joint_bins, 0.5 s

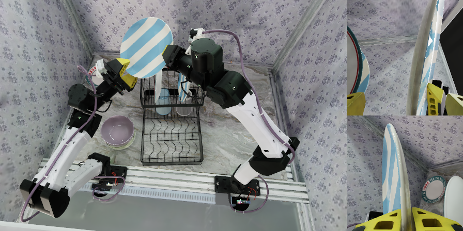R joints 55 91 120 -41 13 50, 284 33 502, 74 64 -20, 33 -61 -72, 5. L joints -14 46 44 21 29 -98, 266 160 429, 70 -66 28, -22 18 96, 66. Camera -195 -22 947, 49 3 -87, 9 -100 1

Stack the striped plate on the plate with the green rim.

128 129 128 127 128 128 0 129 128 129 127 129 129 0
